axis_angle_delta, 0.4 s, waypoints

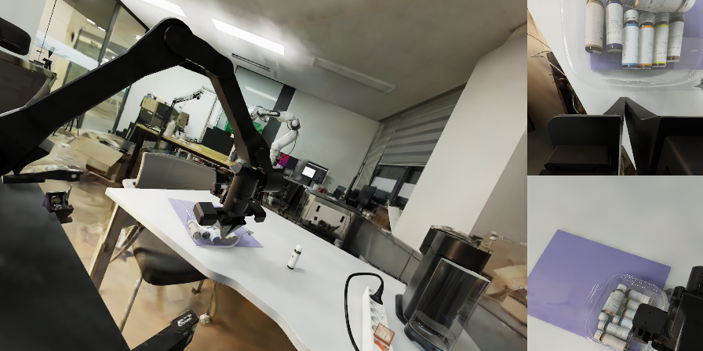R 430 -67 66, 23 17 -96, 94 -28 17, 0. Camera -10 -404 305, 83 55 -9, 54 -75 39

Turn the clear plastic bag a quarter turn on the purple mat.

position: 0.3 0.9 -1.2; rotation: -0.77 -0.38 0.52 0.8
